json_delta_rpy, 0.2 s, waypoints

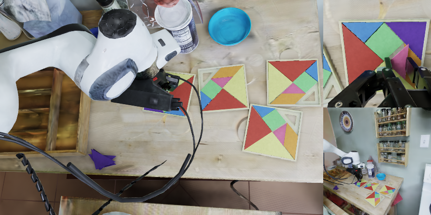R 450 15 26, 0 1 -100, 17 99 0, 28. Camera 144 -205 856, 28 24 -93, 7 -97 -23

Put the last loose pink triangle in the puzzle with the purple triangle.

{"arm": {"position": {"x": 0.4, "y": -2.2, "z": -6.0}, "rotation": {"roll": -0.3, "pitch": 0.2, "yaw": 0.3}, "grip": 0.21}}
